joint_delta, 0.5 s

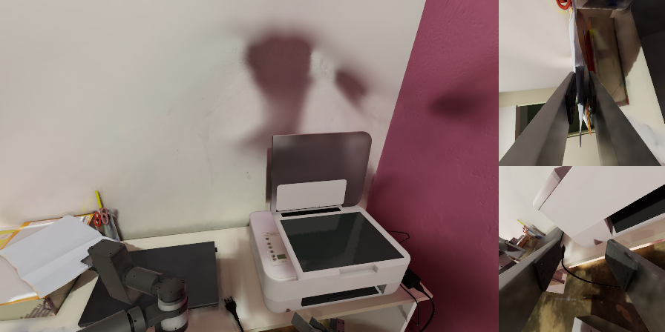R joints 100 -70 26 108 -35 -41 -81, 484 -135 83, 81 48 -34, 20 -77 -61, 51. L joints -121 -100 145 -52 54 112 -17, 613 437 132, 40 90 -18, -7 -16 -98, 11. Torso joints 503. Base. Camera 142 0 656, 90 0 -43, 0 -100 1

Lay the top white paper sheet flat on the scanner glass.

R500500500500500500500501 L499571555213534657698489 B500500500
